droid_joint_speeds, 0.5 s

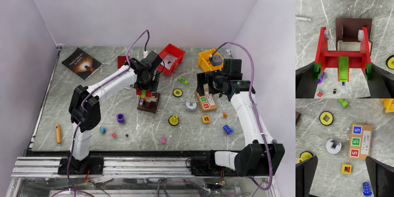R joints 1 71 66 -42 -11 -12, 322 -275 204, 67 21 -71, 30 -95 1, 91. L joints -43 114 105 -56 -15 -27, 352 17 144, 47 -10 -88, -22 -98 0, 78. Camera -200 28 953, 52 -3 -85, 0 -100 3

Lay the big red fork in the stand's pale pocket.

[-0.09, 0.06, -0.08, -0.01, 0.01, -0.06, 0.00, -0.04, 0.06, -0.03, 0.09, -0.01, 0.00, 0.59]
